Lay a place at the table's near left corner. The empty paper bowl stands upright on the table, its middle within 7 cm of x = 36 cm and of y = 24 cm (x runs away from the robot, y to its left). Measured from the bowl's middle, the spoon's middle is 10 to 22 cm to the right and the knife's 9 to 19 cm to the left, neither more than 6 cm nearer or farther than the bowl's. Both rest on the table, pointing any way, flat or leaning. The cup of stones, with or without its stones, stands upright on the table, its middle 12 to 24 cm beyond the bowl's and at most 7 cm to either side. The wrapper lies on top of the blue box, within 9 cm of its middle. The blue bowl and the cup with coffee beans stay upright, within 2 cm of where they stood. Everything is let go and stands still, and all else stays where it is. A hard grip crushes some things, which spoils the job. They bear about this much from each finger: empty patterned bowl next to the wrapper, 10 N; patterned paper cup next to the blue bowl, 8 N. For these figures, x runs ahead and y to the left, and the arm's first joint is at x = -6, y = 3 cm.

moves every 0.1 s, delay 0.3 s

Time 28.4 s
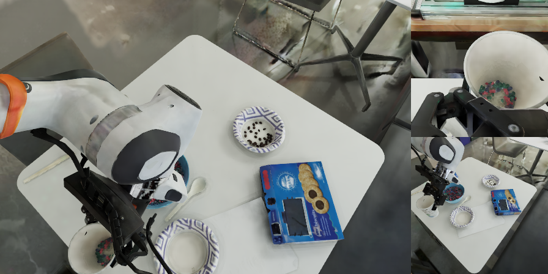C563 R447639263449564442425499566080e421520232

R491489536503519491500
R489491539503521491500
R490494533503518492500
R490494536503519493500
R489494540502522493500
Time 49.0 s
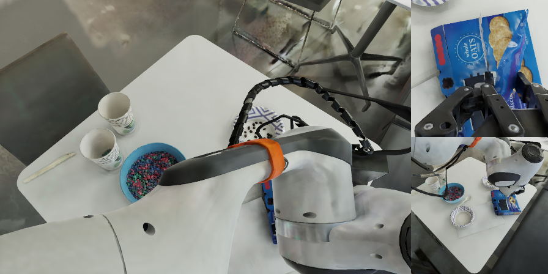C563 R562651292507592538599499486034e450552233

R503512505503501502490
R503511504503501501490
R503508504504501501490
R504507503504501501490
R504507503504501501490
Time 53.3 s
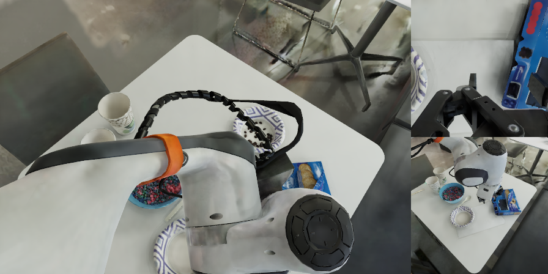C563 R528652280503598521593490536068e431526231

R445498471491482498500
R447497472491482498500
R448497473492483499500
R452496475493484499500
R457495476493486499500
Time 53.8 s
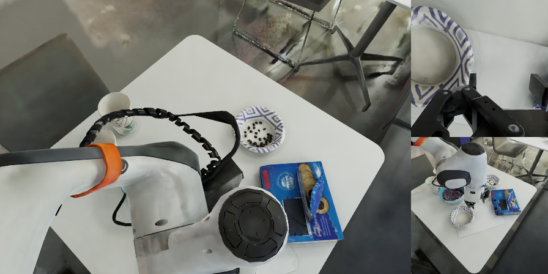C563 R512654274501599513584492554068e424520229

R464494478494488499500
R472493481495490499500
R477493484496492500500
R481493485497493500500
R483493486497494499500
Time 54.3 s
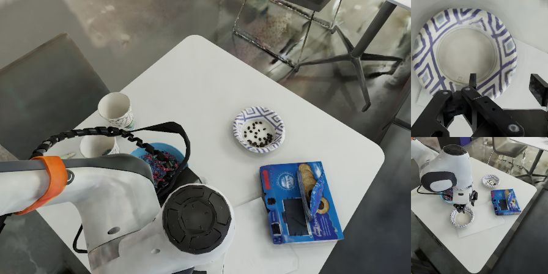C563 R498656269500600505573497568068e418515226

R484493486497494499500
R485493487497495499500
R485493488498495499500
R486493488498495499500
R489492489498496499500
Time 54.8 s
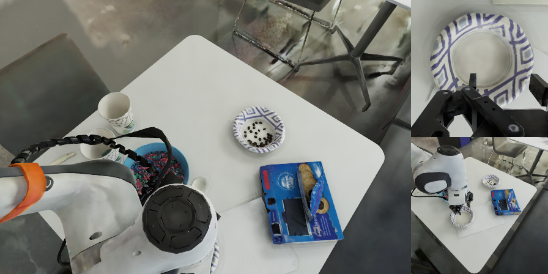C563 R493657267499600502568499573068e416513225

R491492490498497499500
R494491491
R495491491
R496492491
R496492492
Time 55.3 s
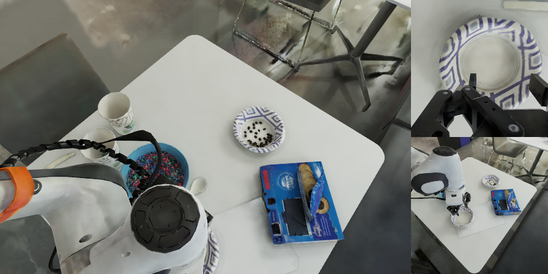C563 R490658266499600501566500575068e415512224

R496492493
R496494496
R497496498
R498499500
hold
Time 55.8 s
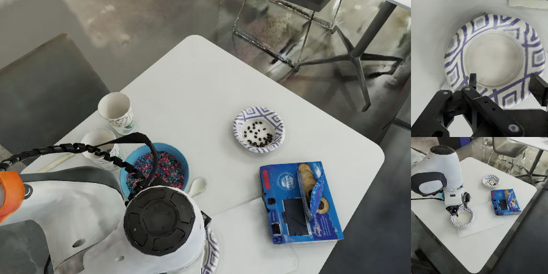C563 R490656264500600500564500577068e414512223

R501502501
R501502500
R502502500
R502502500
R502502500
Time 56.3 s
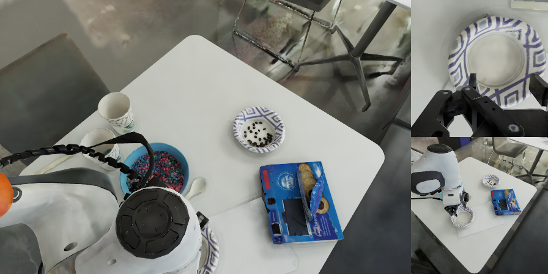C563 R488655264500600500565500576068e413511222

R502502500
R502502500
R502502500
R502515500
R502528500
R502538501
R502544503
R503535505
R503531505
R503526505503499500500
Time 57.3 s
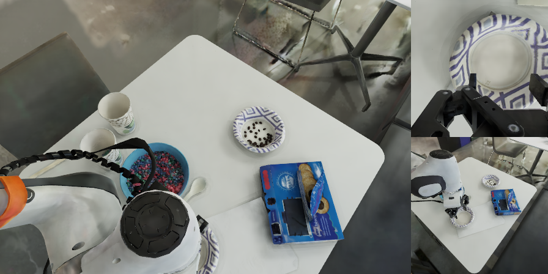C563 R488661263500600498565502576068e415513225

R503520506504499501500
R497513503504499501500
R494508502503499500500
R491504501503499500500
R491502502503499500500
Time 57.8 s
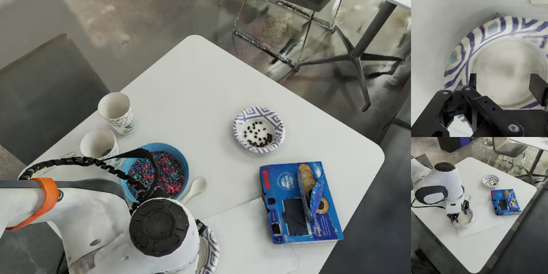C563 R487671263500600497565502576068e419518231

R490501501503499500500
R489499500503499500500
R487499500503500500500
R486498500503500500500
R486496500504500500500
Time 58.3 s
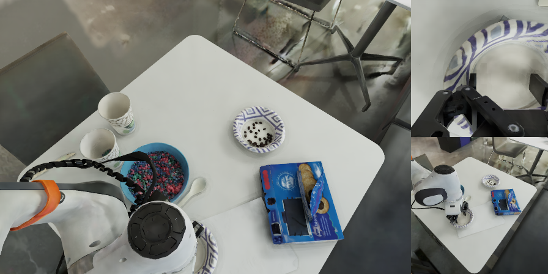C563 R486673262500600497565503576068e420519231

R488495502504500500500
R490494503504500500500
R492493503504500500500
R493493504504500500500
R493494504504500500500
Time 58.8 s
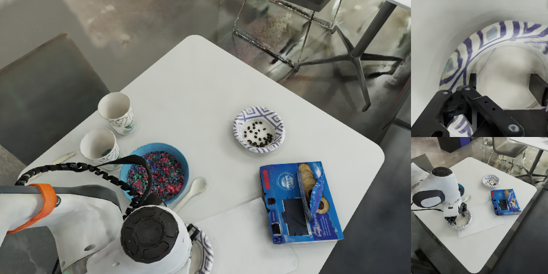C563 R483674261500600497565503576068e420519231

R494494503
R496496501
R499497499
hold
R502501499
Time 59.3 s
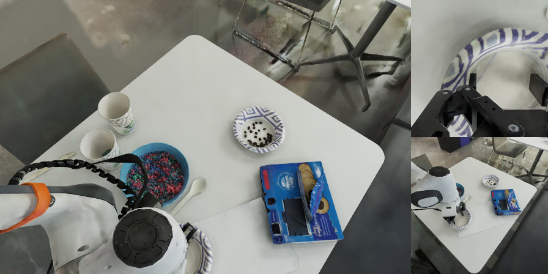C563 R482673262500600500565500576068e419517230

R502502499
R501502500
R501502501
R501502501
R501502501
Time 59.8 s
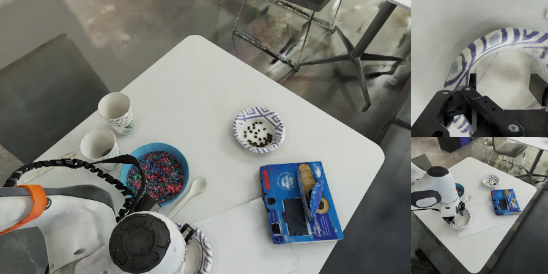C563 R481672262500600501565500576068e418517229

R501502500
R501502500
R491502497
R481502495
R471502493
R464500493
R459496495
R457493498
R454492502
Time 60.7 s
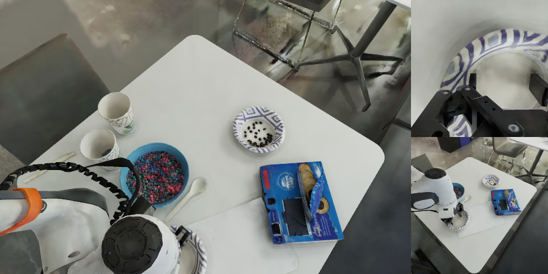C563 R477674260499600500564500577068e418516229

R451492505
R449492510
R448493515
R458493514
R460493518
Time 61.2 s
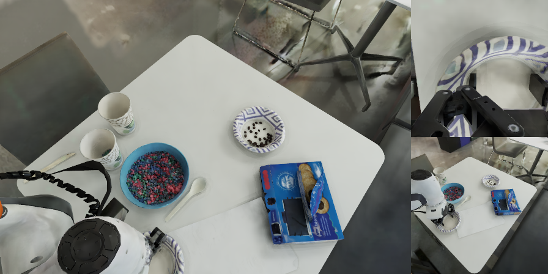C563 R463675260499600500563501577068e413514228

R461494521
R467494519
R465495523
R464495525
R469495522
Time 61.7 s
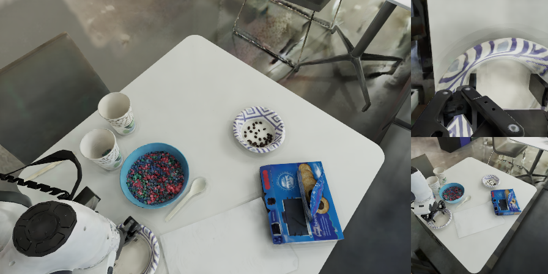C563 R449674266499600500564500577068e406512229

R467495524
R465495527
R471495523
R469496527
R467496529
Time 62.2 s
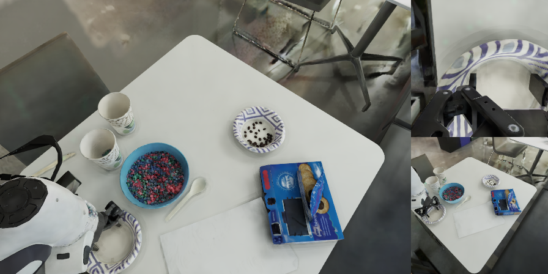C563 R438674275500600500564500577068e401512231

R472497525
R469498527
R467499528
R472500523497501500500
R472502523497501500500
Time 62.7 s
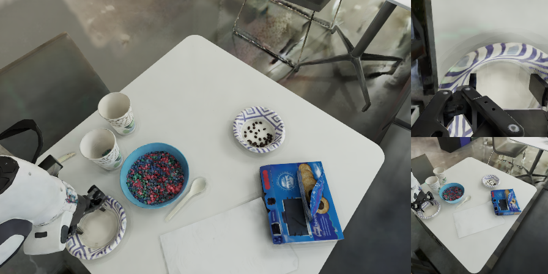C563 R427673284500600502564498577068e395512233

R475503521496501500500
R478504520496501500500
R481504517496501500500
R484503515497500499500
R487503512497500499500
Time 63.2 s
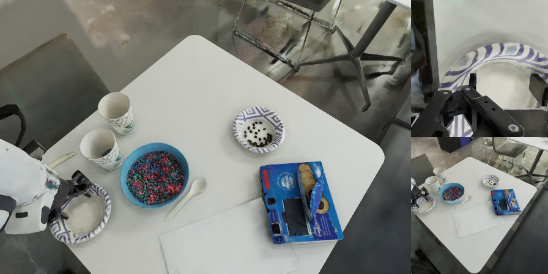C563 R416672293499600503564498576068e391512235

R489503509497501499500
R490503508497501500500
R491503507496501500500
R491503507496501500500
R490503508497501499500
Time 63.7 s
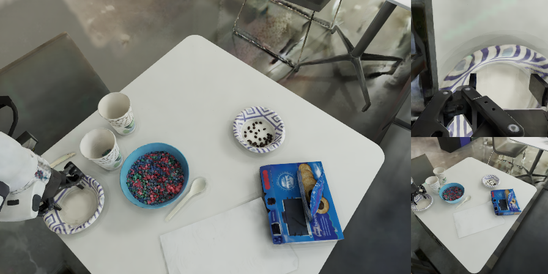C563 R411672298499600503564498577068e388513237

R491503507497501499500
R493503504497501499500
R496503502497500499500
R498503501497500499500
R499503501497500499500
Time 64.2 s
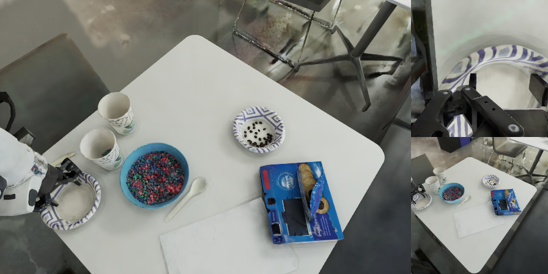C563 R408672300499600503564498576068e387513238

R499502501497501499500
R499502500497501499500
hold
hold
hold
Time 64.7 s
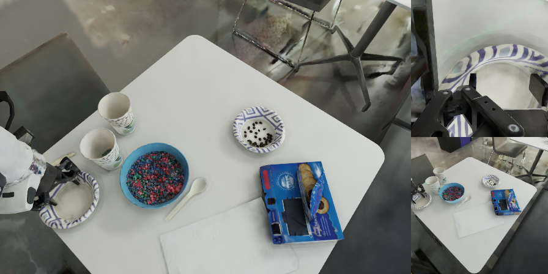C563 R408672300499600502564499576068e387514238

hold
hold
hold
hold
hold
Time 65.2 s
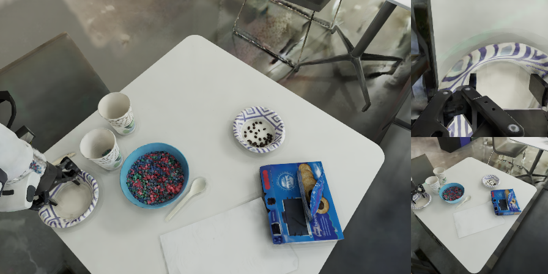C563 R408673300500600500565500576068e386514238

R500483500
R500467500
R501443500500497502500
R500424500500495503500
R507414499499488506500
R514412498499482508500
R526432498499480509500
R536454499500479509500
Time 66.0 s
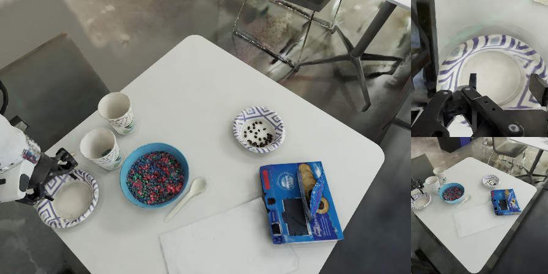C563 R410661302501600497562502579068e387509230

R544474500499480508500
R532489500499485506500
R531497504500486506484
R532501507500486507484
R538503509500485508487
